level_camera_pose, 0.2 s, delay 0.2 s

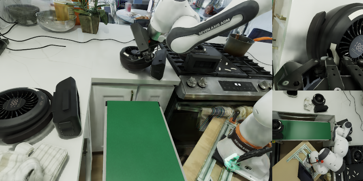R 89 358 727, -18 90 41, -37 -44 81, 11. Camera 486, 10 63 77, 99 -15 0
R522590432482590541463456581011

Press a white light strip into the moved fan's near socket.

R522592433483590541464456582000
